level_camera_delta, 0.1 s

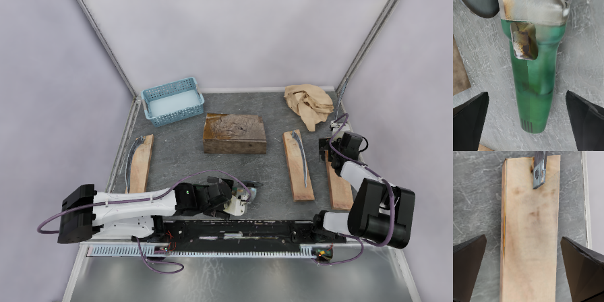R 446 788 428, 30 63 72, 94 -31 -12, 86. L -57 768 247, 40 83 39, -12 48 -87, 86. Camera 855, -3 87 49, 100 3 0

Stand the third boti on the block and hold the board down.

R501498503501500500501 L500500500500500500499
